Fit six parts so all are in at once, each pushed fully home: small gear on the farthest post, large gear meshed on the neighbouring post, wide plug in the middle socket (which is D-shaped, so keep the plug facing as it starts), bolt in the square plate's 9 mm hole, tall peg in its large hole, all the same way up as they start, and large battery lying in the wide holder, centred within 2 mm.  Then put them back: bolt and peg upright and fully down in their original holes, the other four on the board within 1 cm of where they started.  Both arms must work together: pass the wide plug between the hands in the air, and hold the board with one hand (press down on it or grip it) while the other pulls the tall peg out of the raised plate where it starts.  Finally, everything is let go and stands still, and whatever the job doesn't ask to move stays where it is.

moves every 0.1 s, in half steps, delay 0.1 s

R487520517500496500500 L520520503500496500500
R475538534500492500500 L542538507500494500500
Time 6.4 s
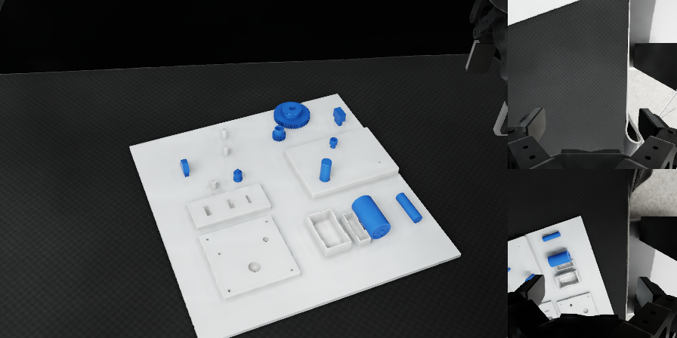C546 R559598364499600502505502400085e564514246 L432599355499600498506498400085e439514239

R462558549498488500500 L561558511500490500500
R454576559496486500500 L577574512500488498500
R449586562494484500500 L583582512498486496500
R447588564494484500500 L583582512498486496500
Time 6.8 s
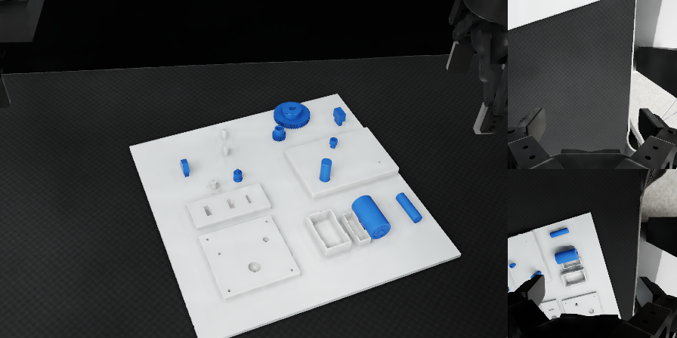C546 R555603370500600504509504400085e564512252 L439605356498600500510500400085e440514240

R447586564494484502500 L581582514498486496500
R447580566494484502500 L579580514498486496500
R447576568494484502500 L579580514496486496500
R447574570494486502500 L579580512496486496500
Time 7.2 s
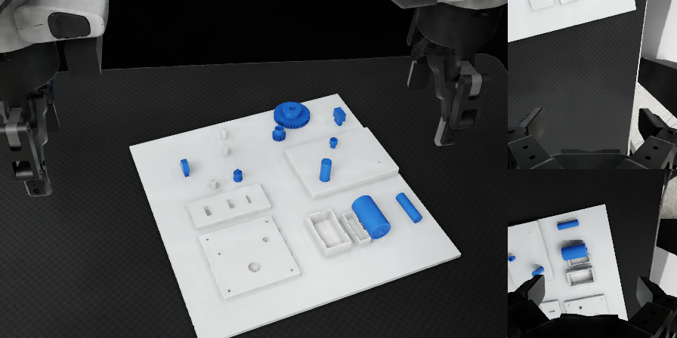C546 R549614377501600503516503401085e563508266 L449614358498600501515501401085e440511246

R445576570494486504500 L581580512496486496500
R445578570494484504500 L581580512498486496500
R445580570496484504500 L581580510498486496500
R445580568496484504500 L581582510496486496500
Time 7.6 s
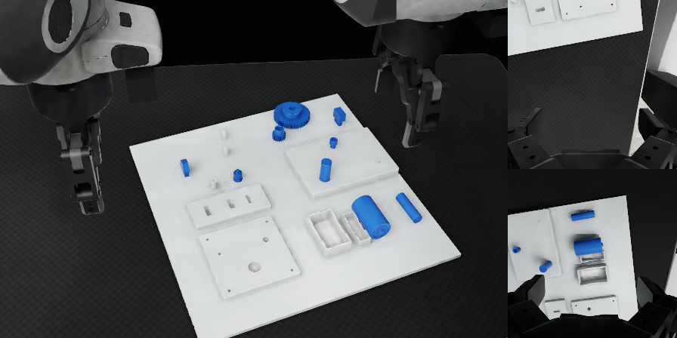C546 R543623386501600502522502403085e561506281 L459624361499600501520501402085e442509255

R445580568496486502500 L582582508496484496500
R445580568496486502500 L581582510496484496500
R447578568496486502500 L583580510496484496500
R449578566496484502500 L585578512496486494500
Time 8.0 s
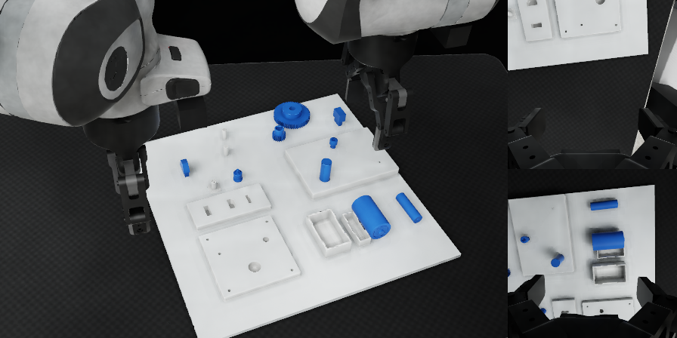C546 R536632394501600502528501404085e558507296 L469634362498600502526502403085e443507266

R455574563496486500500 L583576514496486494500
R460570557496486500500 L581574516496486496500
R468564550498488500500 L573568515496488498500
R475558542498488500500 L565564515496490498500
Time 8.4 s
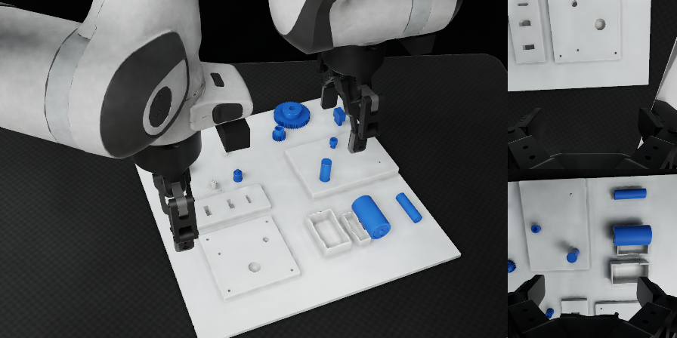C546 R530641401500600500533500406085e555510309 L480643363500600502532501405085e445507278

R484544531500492498500 L545548513496492498500
R488540523500492498500 L535544511498494498500
R491538517500494498500 L527542510
R493532514500494498500 L521534508
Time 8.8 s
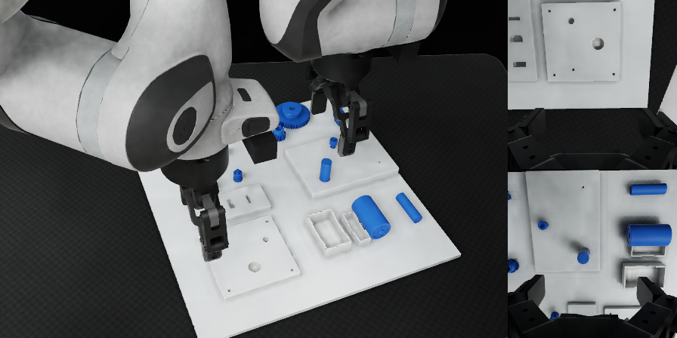C546 R528646405499600500535500406085e554513315 L486649364501600501535500406085e446508288

R493534512500494498500 L520536505
R495534512500494498500 L518536505498496500500
R495532512500494498500 L516534505
R495532512500494498500 L514534503
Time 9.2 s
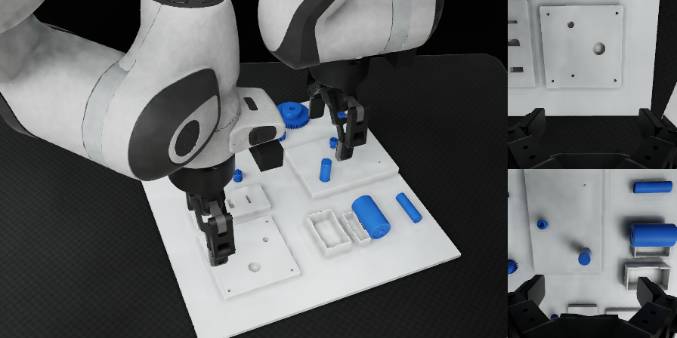C546 R527649405499600499535500406085e553514317 L487652365501600501536501407085e447508292

R497530512500494498500 L512532503
R497528510500494498500 L510530505
R497524510500494498500 L508530505
R497522510500494498500 L508530505
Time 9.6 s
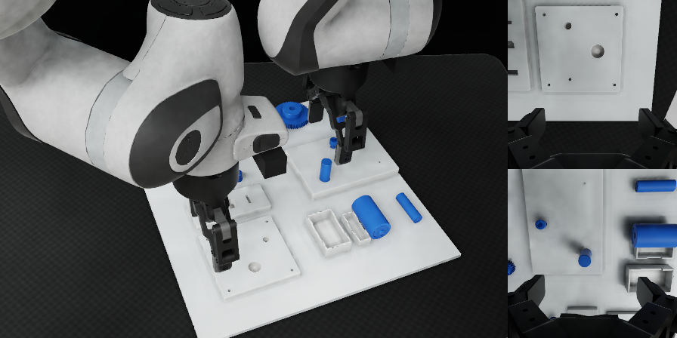C546 R527651405499600499536500407085e553515319 L488655364501600501536500407085e447509296

R497518510500494498500 L506526506
R497518510502494498500 L506522506
R497516510 L506518506
R497516510 L506514506
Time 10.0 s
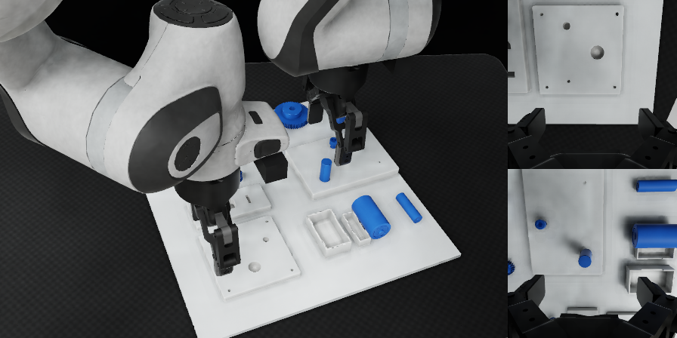C546 R527651405499600499536500407085e553515319 L489657365501600500536500407085e447510298

R498516506 L504514504
R498512506 L504514504
R498506504 L504514502
L504510502
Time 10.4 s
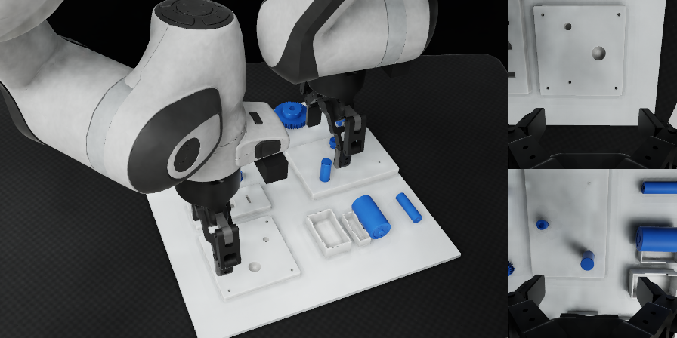C546 R527653406500600500538500407085e552516321 L489657365501600501537500407085e447510299

L504506500
R500496500
R500496498
R502496496 L500496500
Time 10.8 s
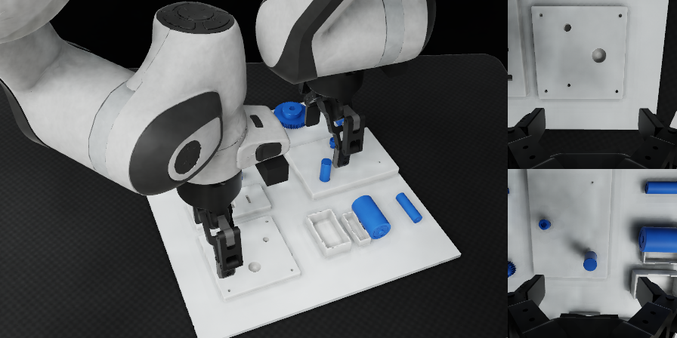C546 R527653407500600500538500408085e552516321 L489659365501600500537499407085e447511301

R502498496 L500496500
R502498496 L498496498
R502498496 L498496498
R502498496 L498496498
R502498496 L498496500
R502498496 L496496500
R502498496 L496496500
R506514500500500498460 L502508502500500502460
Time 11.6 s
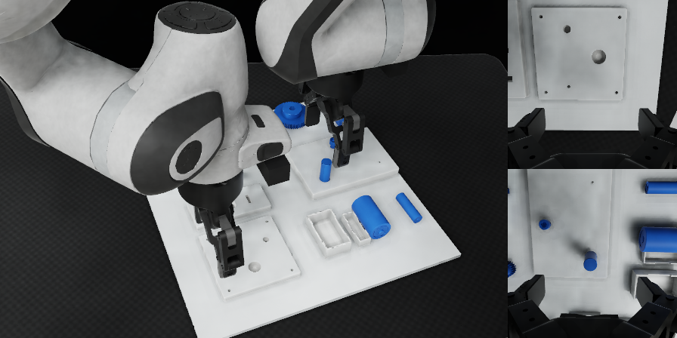C546 R527653407500600500538500408085e552516322 L489659365501600500537499407085e447511301

R510530503500500498460 L508518505500500502460
R510540505500502500460 L514530507500500500460
R512552507500502500467 L519540509498500498460
R509554509500502500483 L521550512498500498460
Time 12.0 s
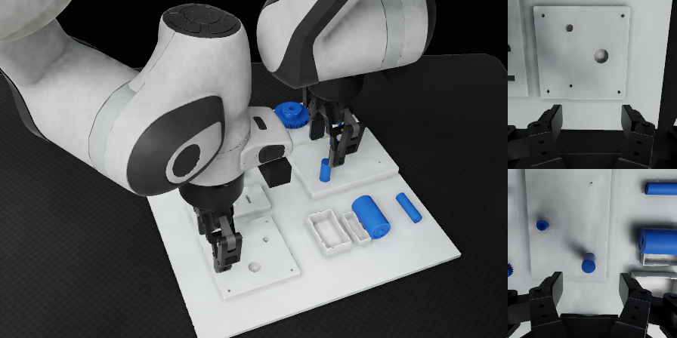C546 R527655406500600500539500408049e552517322 L489660366500600501537501407049e447511302

R507552509500502500491 L521554512496500498460
R505546508 L517552509496500498470
R505540510 L516546507496500498485
R503534510 L512540507
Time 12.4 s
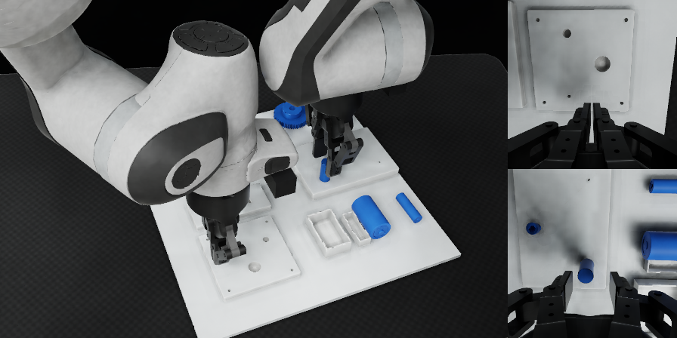C546 R528661406500600500539500408036e552519326 L491665366500600501537501407003e448514308

R503530510 L510534505
R503524512 L508528505
R503518512 L508524505
R503514512 L508520505
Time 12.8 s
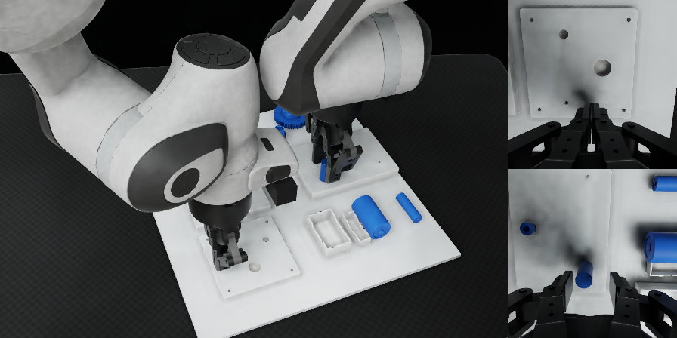C546 R528664406500600500539500408036e551520328 L491668367500600501537501407001e448516312

R505512512 L508520505
R505512512 L508520505
R503512512 L508522505
R503510512 L508522505
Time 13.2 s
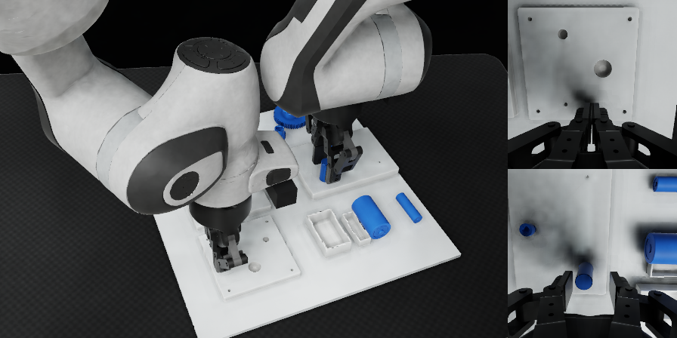C546 R528664406500600500539500408036e551521328 L491669367500600501537501407001e449516313

R501508510 L508522505
R499506508 L508522505
R498502504 L508522505
L506520504
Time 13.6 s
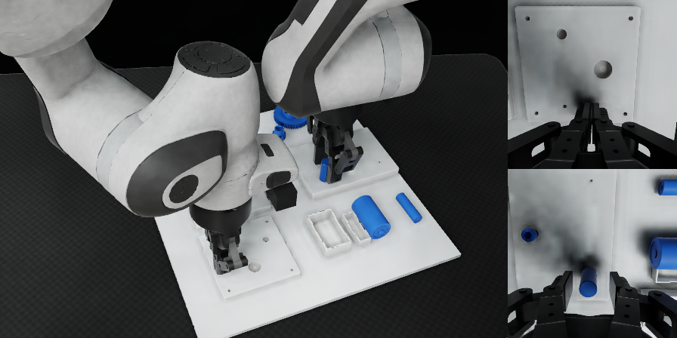C546 R529666408500600500538500408036e551522329 L491671367500600501537501407001e449517314

L506518504
R498496498 L506518504
R498496498 L506518504
R498496498 L506518504
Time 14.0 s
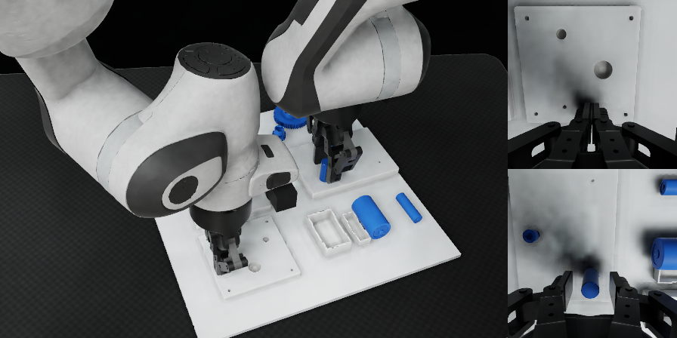C546 R528666408500600500538500407036e551522330 L491671367500600501537501407001e449517314

R498496496 L506518504
R498496496 L506518504
R498496496 L506518504
R498496496 L506518504
R500496496 L506518504
R500496498 L506518504
R500496498 L506518504
R500498498 L506518504
R500498498500500500464 L506518504
R500498498500500500464 L506518504
R500498498500500500465 L506518504
R500498498500500500480 L506518504
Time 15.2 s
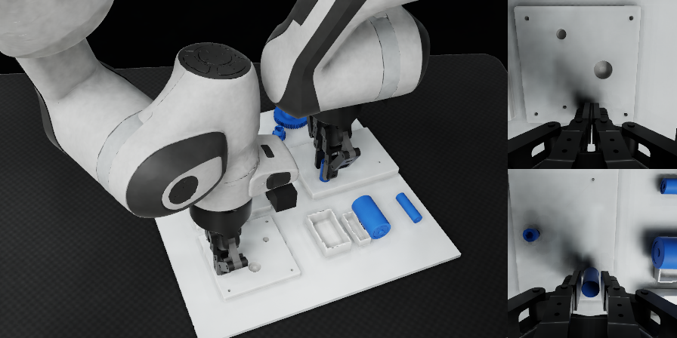C546 R528666408500600500538500407018e551522330 L491671367500600501537501407001e449517314

R500498496498500500485 L506518504
R500498496498500500485 L506518504
R500498496498500500485 L506518504
R500498496 L506518504
R500498496 L506518504
R500498496 L506518504
L506518504
R500488498 L506518504
R500478498 L506518504
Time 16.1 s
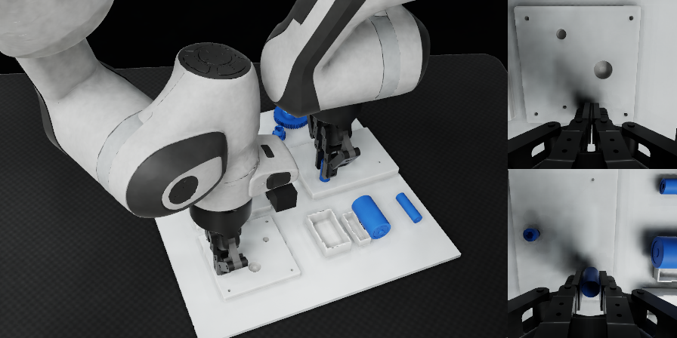C546 R528665408500600500538500407015e551522329 L491671367500600501537501407001e449517314

R500470498 L506518504
R500466498 L506518504
R500464498 L506518504
R502464498 L506518504
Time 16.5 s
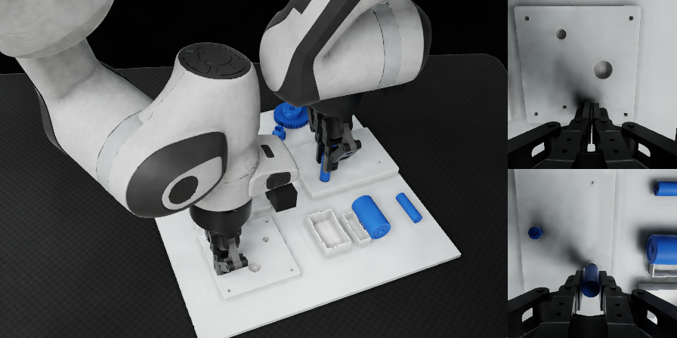C546 R528661408501600499538499408015e551520327 L491671367500600501537501407001e449517314

R502470500 L506518504
R502476500 L506518504
R502486498 L506490504
R500496498 L506462504
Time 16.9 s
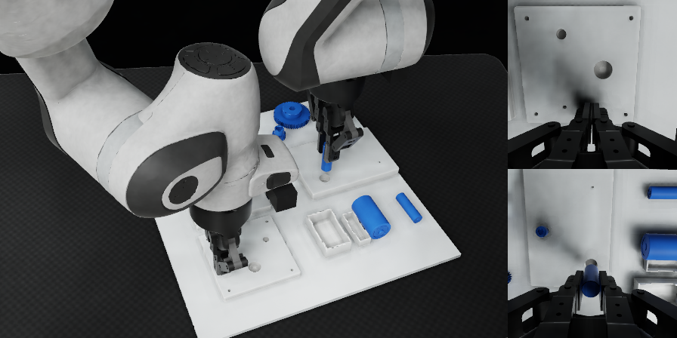C546 R528657408501600499538499408015e552518324 L491671367500600501537501407001e449517314

L491444507
R500504498 L471430508
R484504475 L437434509
R467506451496500500490 L411446509
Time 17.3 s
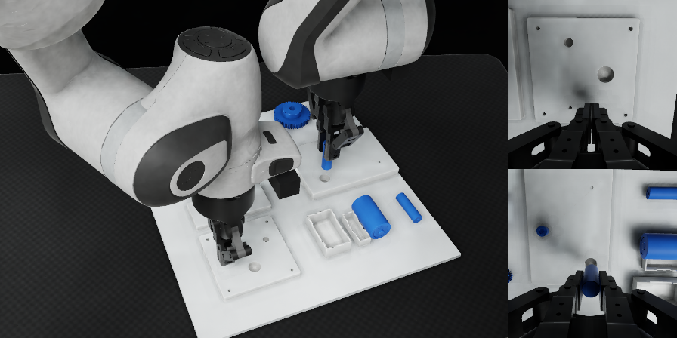C546 R528656407501600499538499408015e552517323 L492666369501600501537501407001e448515311

R453502430 L396460502
R446494418494500498490 L392470498
R444488414496500496490 L394474494
R446486414496500496490 L396474496
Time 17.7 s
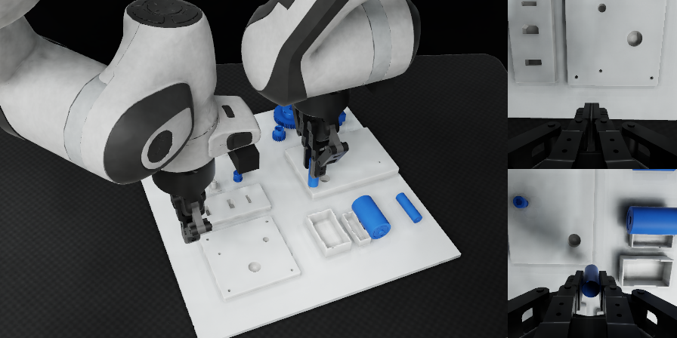C546 R522657398502600496538495408015e551516320 L479661373501600502537501407001e444512305

R450488416496500494490 L398472496
R452494418494500494490 L400470497
R454500422494500494490 L402470497
R455504425496500494490 L406470495
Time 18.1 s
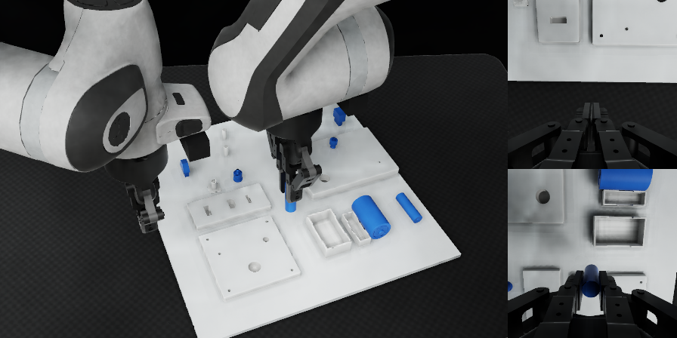C546 R513655385504600492538491408015e549514315 L465658375500600502537501407001e441510301

R459510433496500496490 L414472494
R464512439 L424476492
R479508460 L449482488
R482508469500500498490 L459484485
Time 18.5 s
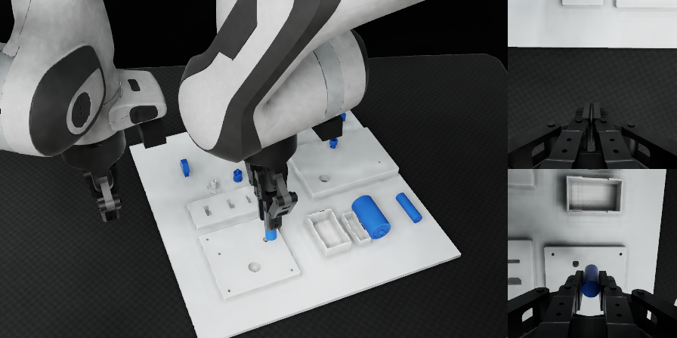C546 R506657375507599490538488408015e547513312 L453655377499600502537502407001e439509299

R482506475 L463484485
R485506483500500498490 L471486484
R483506483 L469486486
R483506483 L469486486
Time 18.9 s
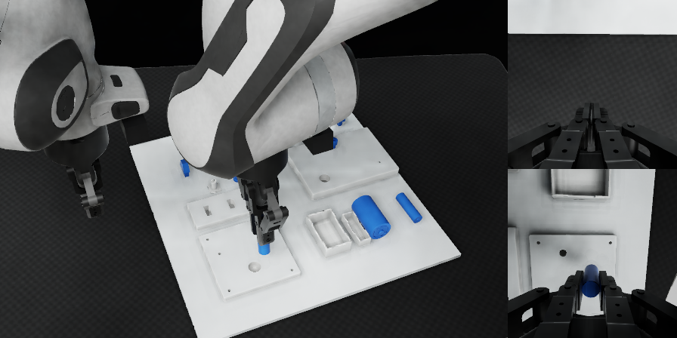C546 R504658370508599488537486408015e546513311 L449655378499600502537502407001e438509298

R485508485 L473486486
R489512489 L473486486
R490516493 L475486486
R492516497 L477486486
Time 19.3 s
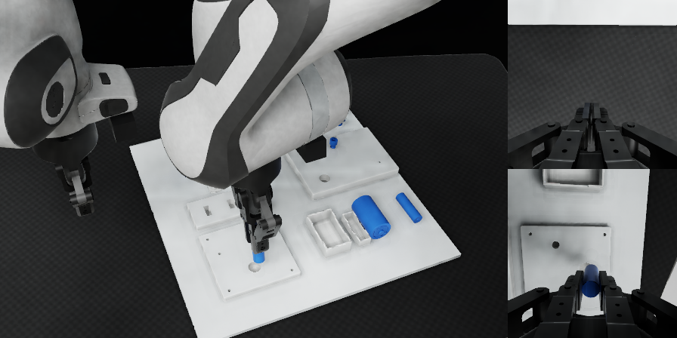C546 R503659368509599488537485408015e545513311 L446654378499600502537502407001e438509297

R492520501 L479486486
R492524505 L479486486
R491524507 L483486487
R491522509 L487488487
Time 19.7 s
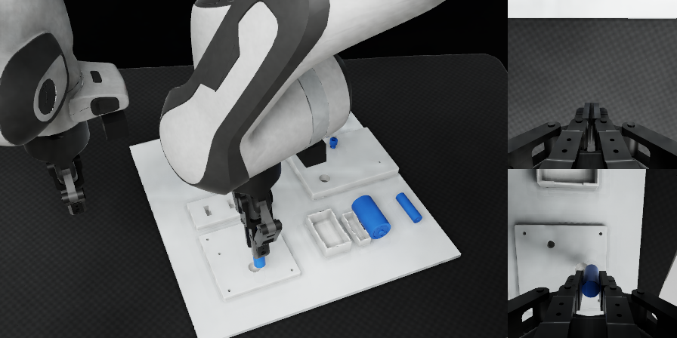C546 R503659366509599487537485408015e545513311 L443654378499600502537502407001e438509297

R489520509 L491488485496502496499
R489520511 L493488485496502496499
R489520511 L493490485496502496499
R489520511 L493490485
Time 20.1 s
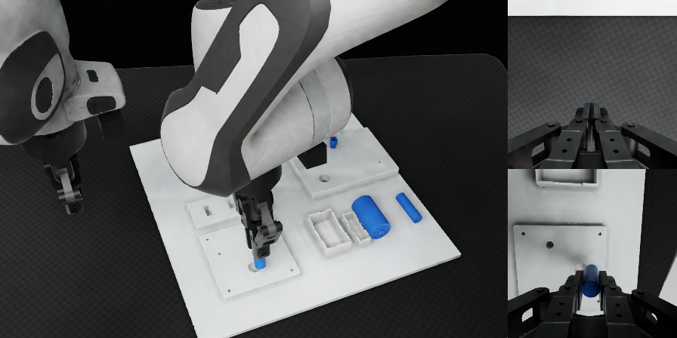C546 R503660366509599488537485408015e545513311 L443653378499600501537502407001e437509297

R491518507 L495490488
R494516506 L497492492
R498510506 L501496492
R498502506 L504500494
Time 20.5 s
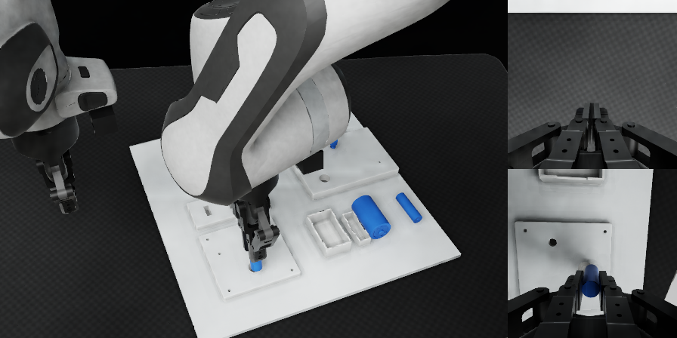C546 R502662367508599489538487408015e544513312 L441652377501600500537500407001e438508295

R499496508 L504502494
R499494508 L502504498
R500496504
hold
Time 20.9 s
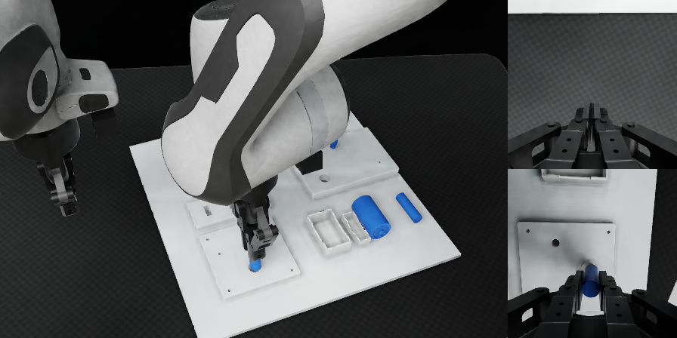C546 R502662368508599489537487408015e544514313 L442652376501600500536499407001e438508294

L500500504
L500500504
L500500504
L500500504
L500500504
hold
L500500504
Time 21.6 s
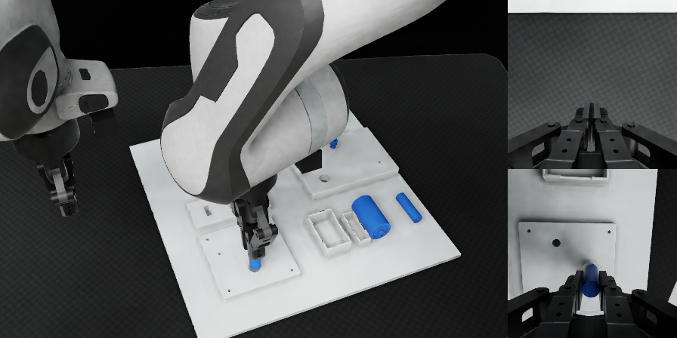C546 R502662368508599489537487408015e544514313 L442652376501600500536499407001e438508294

L500500504
L500500504
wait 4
R500500502
R500504502
R500506502
R500510502
R500512502
R498514502
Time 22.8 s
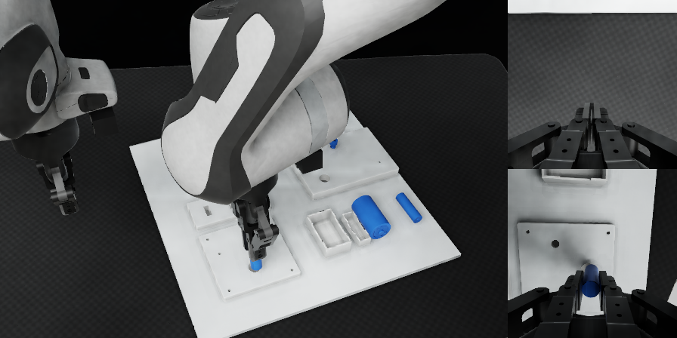C546 R502662368508599489538487408015e544514313 L442652377501600500536500407001e438508294

R498512502
R496510504
R494508506
R493508510
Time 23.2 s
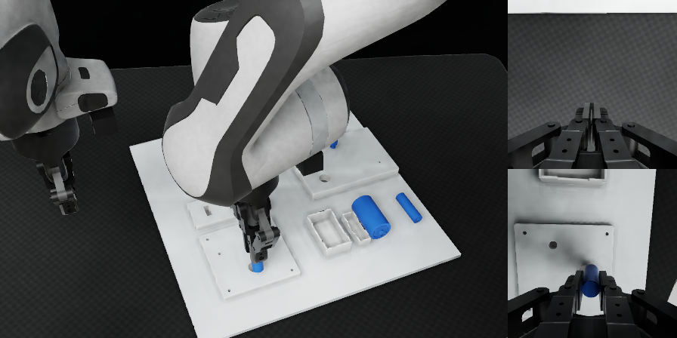C546 R502663367509599488538486408015e544514314 L442652377501600500536500407001e438508294

R491508511
R491508511
R491510509
R494510506
R494510504
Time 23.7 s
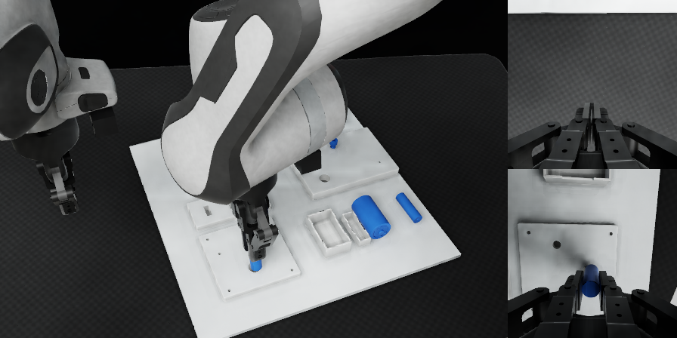C546 R502663368509599489538486409015e543515315 L442652377501600500536500407001e438508294

R496508504
R496508504
R496508504
R496508504
R496508504
R496508504
R498506502
